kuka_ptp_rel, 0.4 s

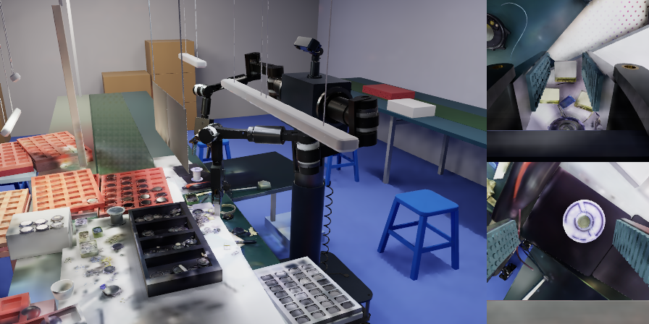R joints -5 6 -106 92 73 -17, 420 -420 142, 17 14 -98, 61 -79 0, 82. L joints 6 87 -46 95 -85 -18, 490 125 92, 0 0 -100, 44 90 0, 31. Camera 942 1677 896, -32 -88 -34, -94 34 0

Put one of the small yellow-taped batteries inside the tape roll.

R: GRIP(84.4)
L: PTP_REL {A1 0.10, A2 0.17, A3 -0.12, A4 0.16, A5 0.14, A6 -0.06}
L: GRIP(20.2)
